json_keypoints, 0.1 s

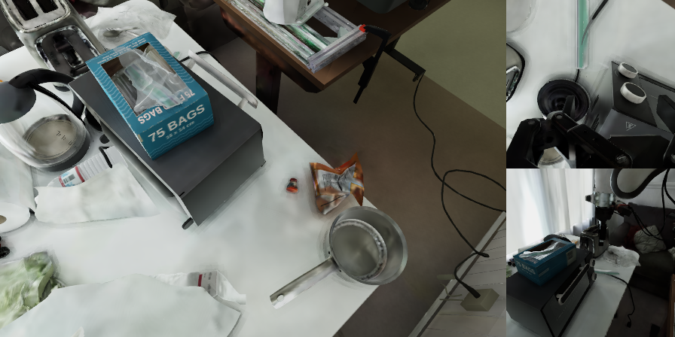R 474 61 258, 6 -4 -100, -51 86 -7, 87. Camera 663 662 623, -29 -35 -89, -78 62 1
{"arm": {"points": [466.3, 65.2, 377.2, 501.5, 14.7, 261.1, 446.4, 106.5, 254.0]}}

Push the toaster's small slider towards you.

{"arm": {"points": [486.6, 61.9, 364.3, 527.7, 5.3, 253.0, 461.0, 88.1, 238.0]}}
